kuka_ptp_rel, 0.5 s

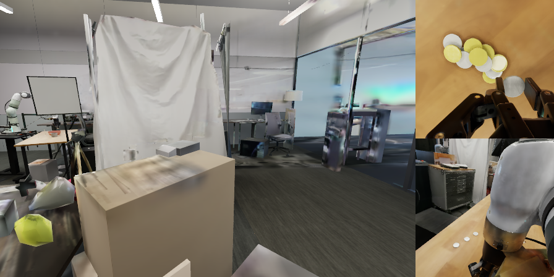R joints 33 25 -6 -126 5 152 45, 498 255 78, 1 2 -100, 36 93 2, 27. Camera 2899 -3476 615, 7 98 -20, 100 -7 0

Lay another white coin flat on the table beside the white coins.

PTP_REL {A1 -0.36, A2 0.03, A3 0.34, A4 0.18, A5 -0.45, A6 -0.37, A7 0.61}
GRIP(0.0)
